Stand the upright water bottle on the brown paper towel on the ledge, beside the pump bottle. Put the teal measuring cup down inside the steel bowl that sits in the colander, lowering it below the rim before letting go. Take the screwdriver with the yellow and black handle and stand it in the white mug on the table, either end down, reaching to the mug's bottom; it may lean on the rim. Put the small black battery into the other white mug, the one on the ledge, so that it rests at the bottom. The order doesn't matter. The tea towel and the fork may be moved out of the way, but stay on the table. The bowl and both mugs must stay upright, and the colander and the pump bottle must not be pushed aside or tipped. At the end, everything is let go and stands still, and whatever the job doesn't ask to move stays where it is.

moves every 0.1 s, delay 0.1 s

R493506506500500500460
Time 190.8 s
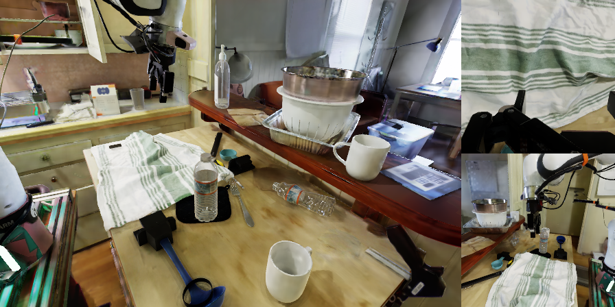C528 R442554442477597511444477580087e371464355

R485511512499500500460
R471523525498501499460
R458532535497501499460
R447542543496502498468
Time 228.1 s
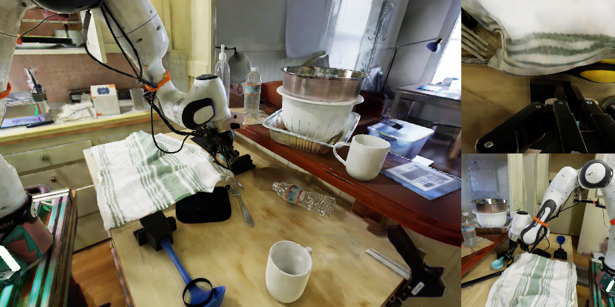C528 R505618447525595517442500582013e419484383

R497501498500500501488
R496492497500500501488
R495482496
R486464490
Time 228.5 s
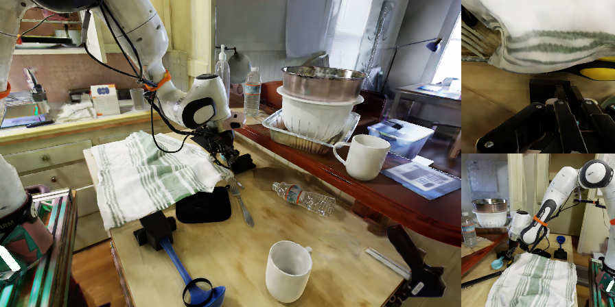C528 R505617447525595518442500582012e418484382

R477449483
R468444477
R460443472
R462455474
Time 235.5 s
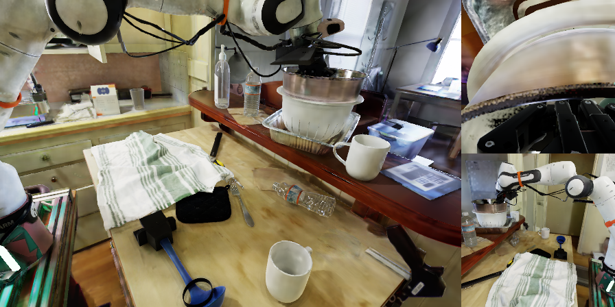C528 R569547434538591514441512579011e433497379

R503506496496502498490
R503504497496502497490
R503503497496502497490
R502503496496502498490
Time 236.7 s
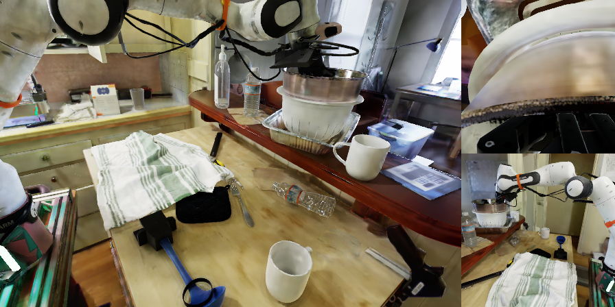C528 R570549433540591509442517580011e433497380

hold
hold
hold
R499499500501500500518
R499499500501500500518
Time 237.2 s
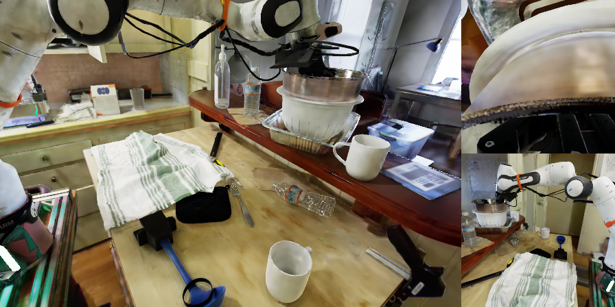C528 R570549433540591509443517580011e433497380

R499499500501500500518
R499499500501499500511
R498489499
R496480499
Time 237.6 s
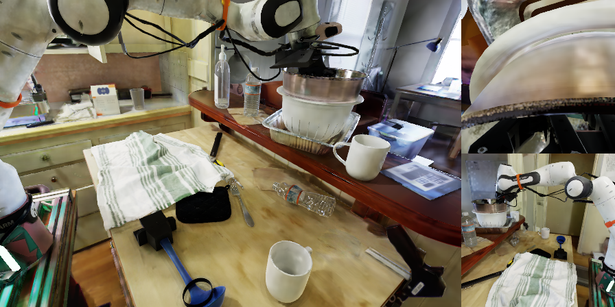C528 R570549433540591509443517580029e433497380

R492465498501499499500
R487454496501499499500
R482441495502499496500
R479432494503498494500
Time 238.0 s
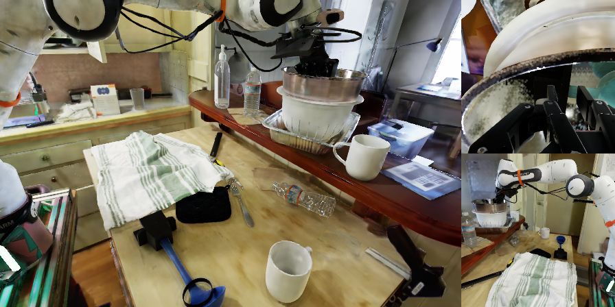C528 R570539433544589511444518581029e432495379

R473436490505501498500
R467445487507504503500
R454460478512511511487
R444471472516517516487
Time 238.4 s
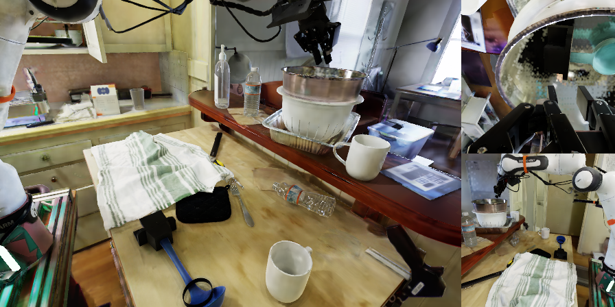C528 R566518430548586514447517583028e425488376

R434491465521524521489
R425506461523528524500
R423532461524530526500
R422552462524531527500
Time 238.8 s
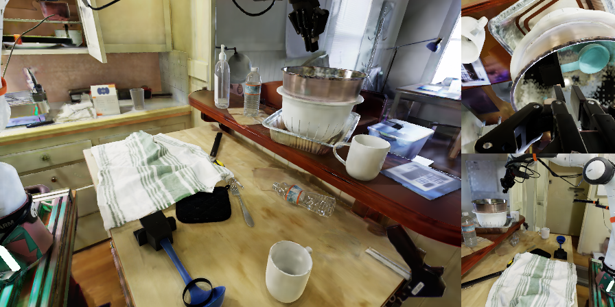C528 R552512421537590521468491594016e416479370

R429571468522531526500
R437581473520530524500
R447586479518529522500
R454588483516528521500
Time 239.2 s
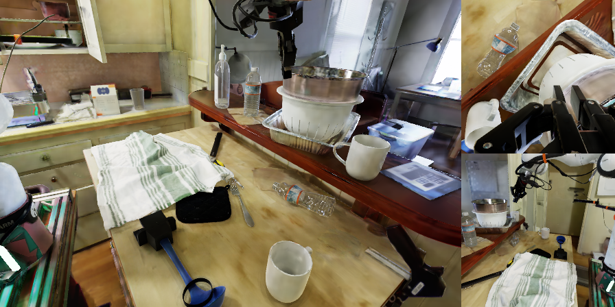C528 R536530411521593531503468595016e405472364

R461588486514527521500
R467586488513527521500
R472585491512528522500
R477585493511528523500
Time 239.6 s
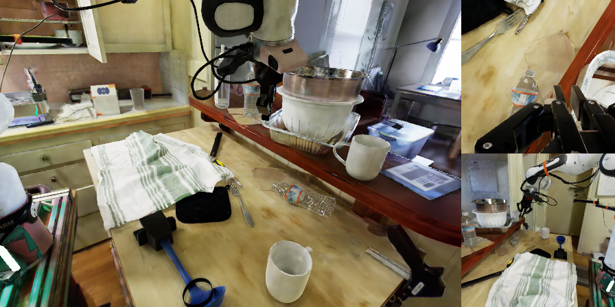C528 R525557407509592538536461585016e404471362

R482587497509528524500
R484588501507528524500
R487584507505525522500
R489580513504523520500
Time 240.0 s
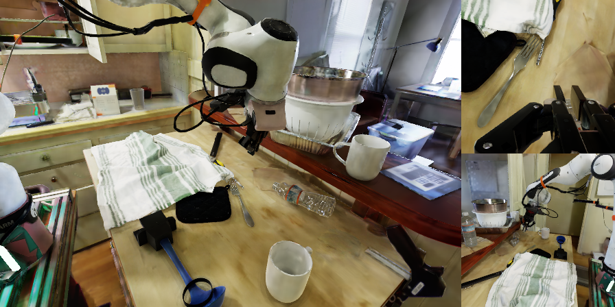C528 R518583405497590544566468568016e412475363

R492567517503518515500
R494556521503513511500
R497538520502509506500
R500525518502506503500
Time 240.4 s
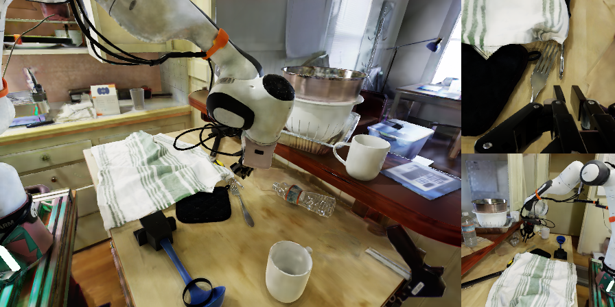C528 R514604409490588547580479557016e421481366

R503512513502505501500
R505504509502504500500
R506500506502503500500
R506499505502503500500
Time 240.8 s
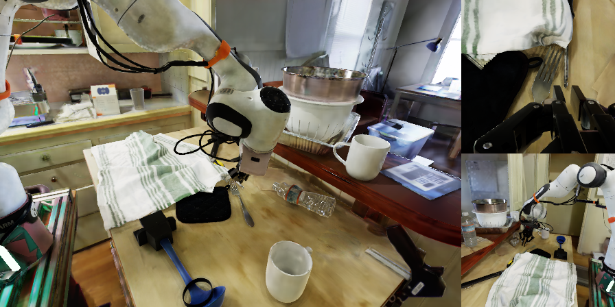C528 R513609411489587547581481555016e424483368

R505500504502503500500
R504501504502503500500
R503502503
R503502502
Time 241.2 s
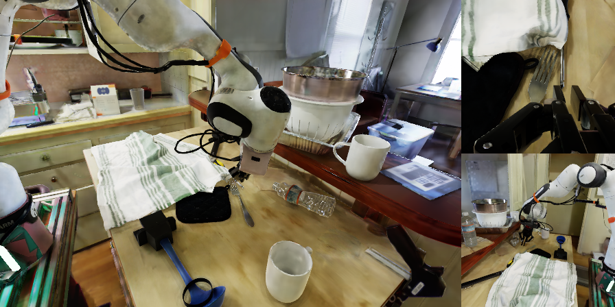C528 R514608412490587549582480553016e424483368

R502502501
hold
hold
hold
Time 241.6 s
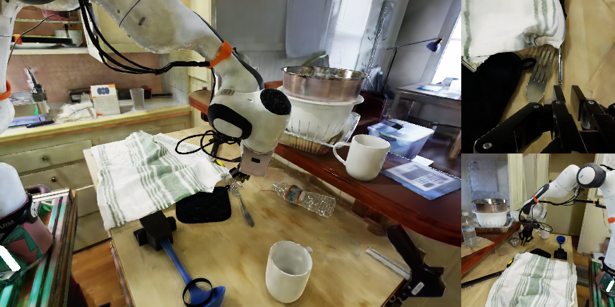C528 R514609413490587549583480552016e424484368

hold
R498506507
R496513514500498500500
R495521519
R494528521
R496526517
R498523512
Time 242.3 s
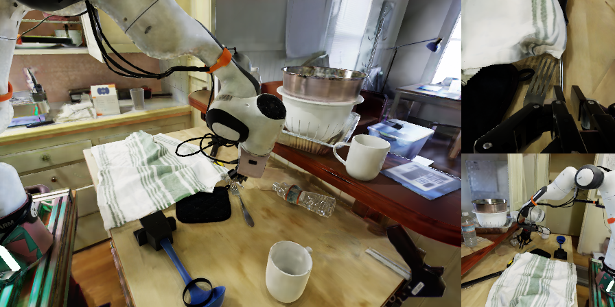C528 R513614418490587549583480553016e426486370

R500516508
R501510505
R501506503
R501503502
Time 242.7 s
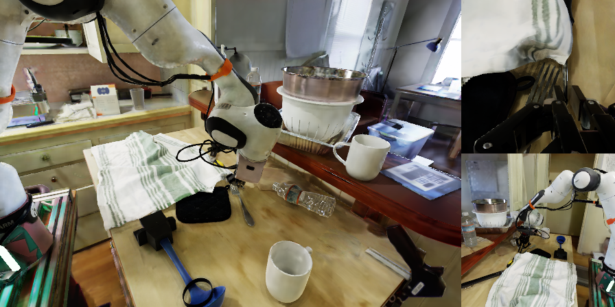C528 R512620421490587548583481553016e428489372

R500502502
R500502501
R499502501
hold
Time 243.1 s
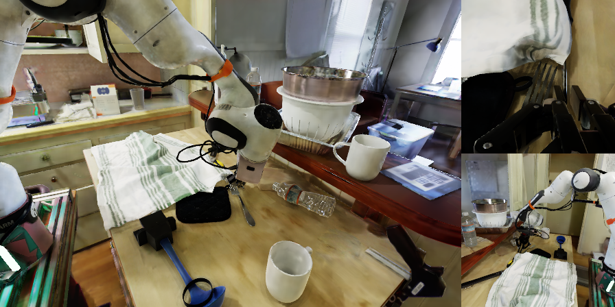C528 R512620421490587549583481552016e429489372

hold
hold
hold
hold
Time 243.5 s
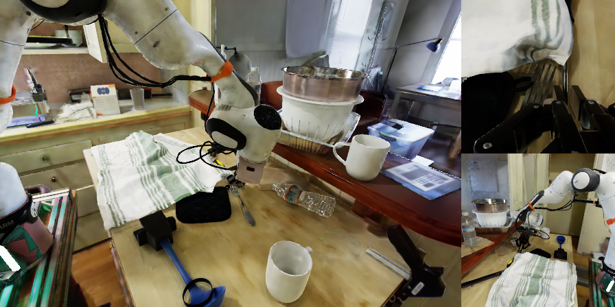C528 R512621421490587549582480553016e429489372

hold
hold
R500500500500500500484
R500501500500500500484
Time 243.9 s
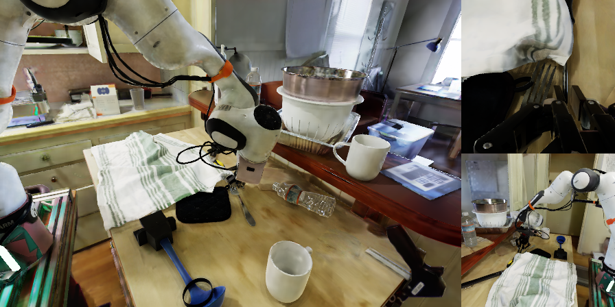C528 R512621421490587549582480554015e429489372

R500500500500500500486
R500500499500500500494
R500500499500500500494
R500500499500500500494
R502497500499502501494
R503494501499504503494
R505490501499506504494
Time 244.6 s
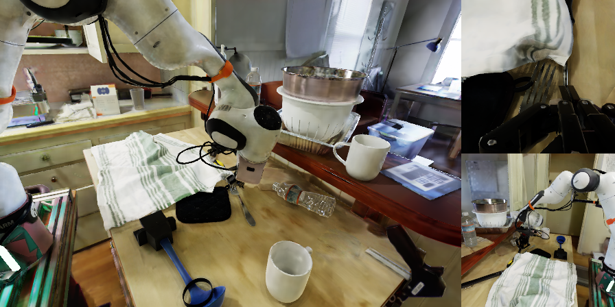C528 R512621421490587549582480553005e429489372

R506486501499507505494
R505481500499507505494
R504477497499506505495
R501469492499505505494
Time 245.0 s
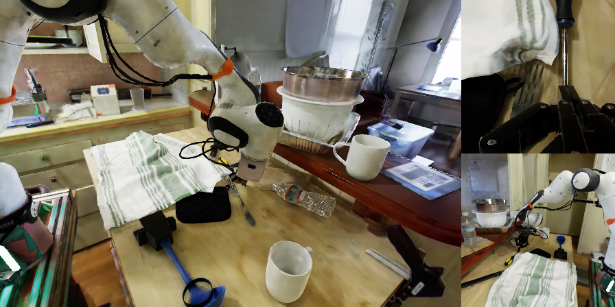C528 R515619422491587549586481548005e429489372

R499461488498504505494
R497461486498502504494
R494465487498500504494
R492476490498500504494
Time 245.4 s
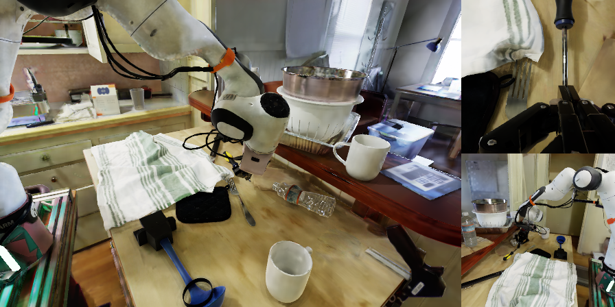C528 R518611420493586550588482544005e427487371

R490485492498499504494
R489491493497499504494
R489493494497499504494
R490493494497499504494
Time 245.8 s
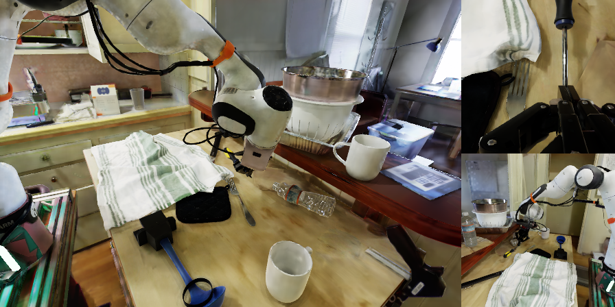C528 R518608419492586551588482544005e426486370

R490493494497500503494
R492493496498500502494
R494494497
R495496499
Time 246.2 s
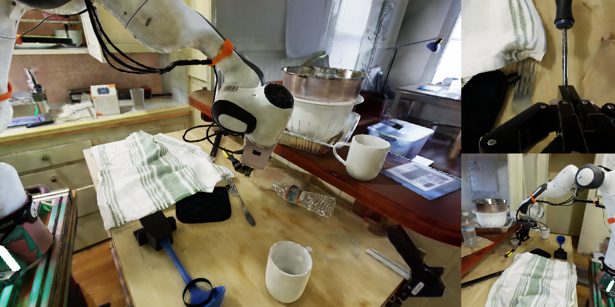C528 R517607418490587549588484545005e425485370

R495499499
R497501500
R498502500
hold
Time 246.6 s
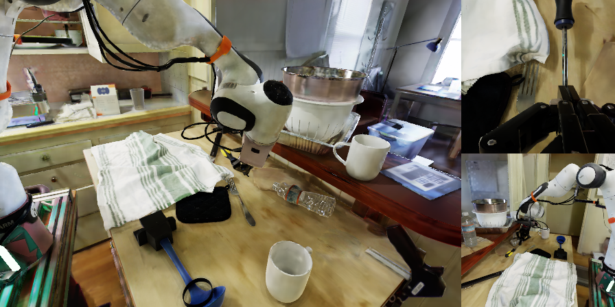C528 R515606418489587549588486545005e424484370

hold
R502500500
R503500500
R503500501
R502500501
R502500501
R502500501
R502500501
R502501501
hold
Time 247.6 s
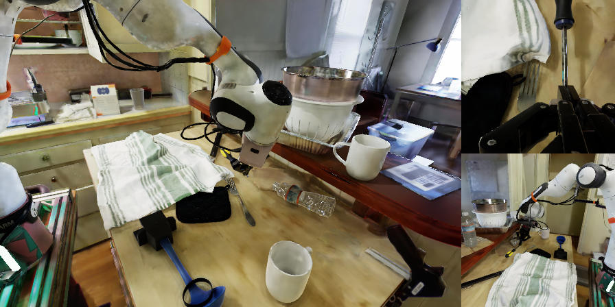C528 R515606418490587548588486545006e424484370

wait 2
R501494494498500498494
R502487488495499497494
R503476470489499493494
R504466455485499490494
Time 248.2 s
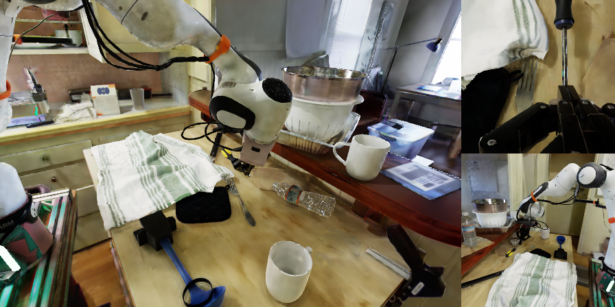C528 R517605416492588546587484546006e422483370

R504457439480499487494
R503451428477499485494
R503449422474499484494
R502448422474499484494
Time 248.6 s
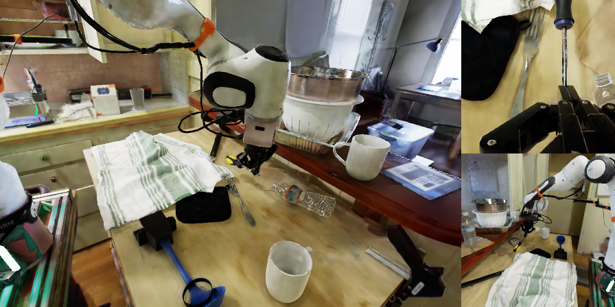C528 R522593398504596526584483551006e414477367

R504448423473498484494
R506448425473498484494
R509448426472498485494
R510448427472498485494
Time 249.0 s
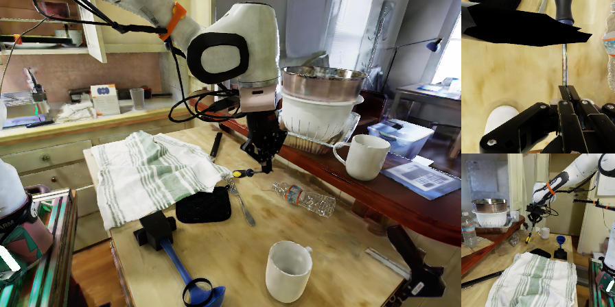C528 R525577373521598497580485558006e402470361

R512449427471498485494
R513449427471498485494
R513454429472498486494
R512457430473498487494
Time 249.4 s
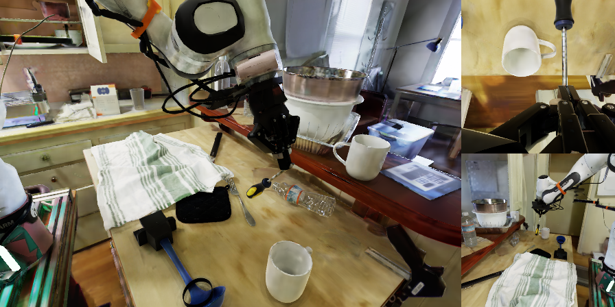C528 R530560350536587468576492564006e395468357

R510468438478498489494
R509476447481498491494
R506487461487499493494
R504494473491499495494
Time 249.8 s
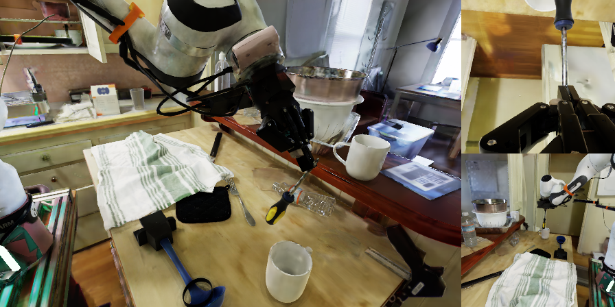C528 R534550332546573449575499566006e392467354

R503498484495499497494
R502499491497499499494
R501499494
R501498495
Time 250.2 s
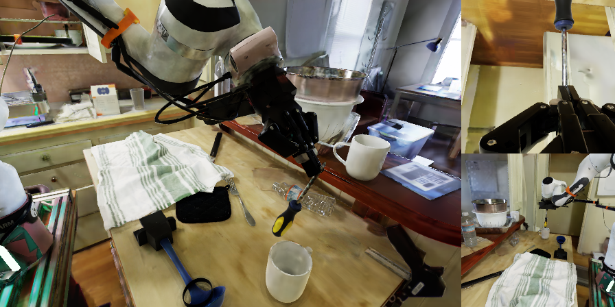C528 R534550328549569446575500567006e392467354

R501498495
R501498495
R501499495
R501499496
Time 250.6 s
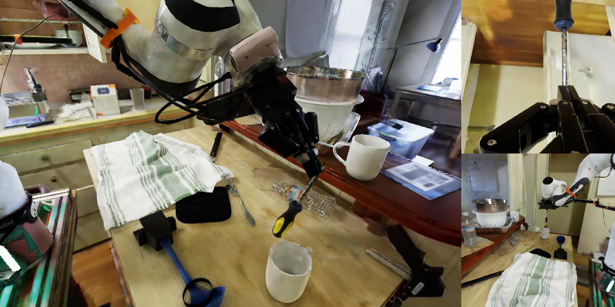C528 R534549327549568446574500567006e392467354

R501500498
hold
hold
hold
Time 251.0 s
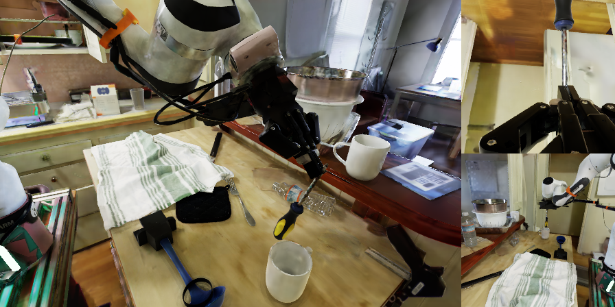C528 R534549326549568445574500567006e393467353

R507504494
R513507486
R517523482
R519537481
R517551487
R513558493
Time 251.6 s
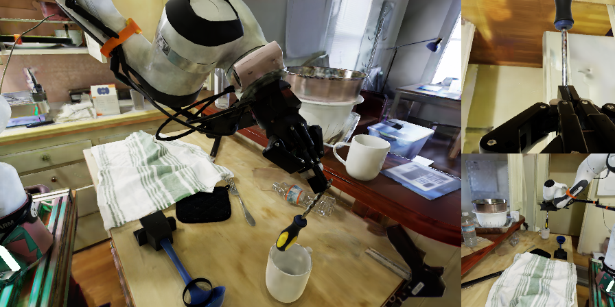C528 R536555323549569446574500568006e396468354

R509555499
R506549502
R504536501
R503526500
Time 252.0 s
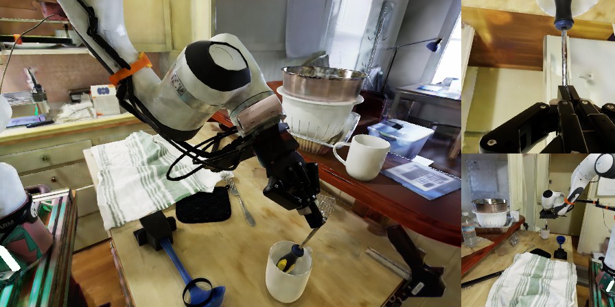C528 R538572323549568446574501568006e405471356

R502516499
R502510498
R502506498
R502505498
